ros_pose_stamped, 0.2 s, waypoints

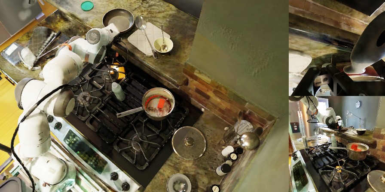R 747 277 201, 56 30 -77, -46 89 1, 64. Camera 153 -486 1297, 34 30 -89, 64 -77 -1
pose: {position: {x: 0.7466, y: 0.2765, z: 0.2008}, orientation: {x: -0.220, y: 0.914, z: 0.087, w: 0.328}}
gripper: {position: 0.0642}

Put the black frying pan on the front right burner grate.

pose: {position: {x: 0.7478, y: 0.2794, z: 0.2010}, orientation: {x: -0.225, y: 0.913, z: 0.082, w: 0.330}}
gripper: {position: 0.0603}
